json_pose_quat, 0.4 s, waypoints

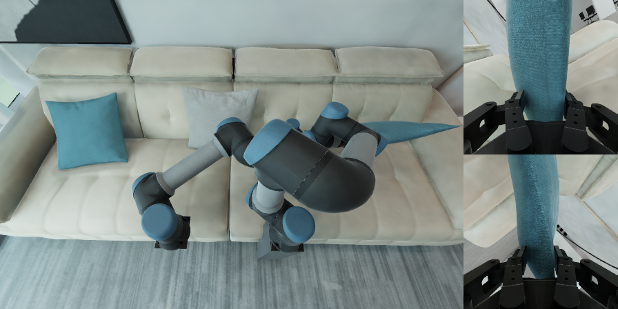R 362 -559 798, 28 -93 -25, 75 4 66, 33. L 536 -559 531, 7 -100 -3, -86 -5 -52, 43. Camera -158 -14 1501, 51 1 -86, 2 -100 0
{"right": {"position": [0.362, -0.559, 0.798], "rotation": [0.591, 0.672, 0.416, -0.160], "gripper": 0.033}, "left": {"position": [0.536, -0.559, 0.531], "rotation": [0.322, 0.374, -0.611, 0.619], "gripper": 0.043}}

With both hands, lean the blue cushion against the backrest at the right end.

{"right": {"position": [0.465, -0.551, 0.828], "rotation": [0.540, 0.601, 0.517, -0.283], "gripper": 0.000}, "left": {"position": [0.539, -0.569, 0.514], "rotation": [0.425, 0.474, -0.511, 0.577], "gripper": 0.006}}
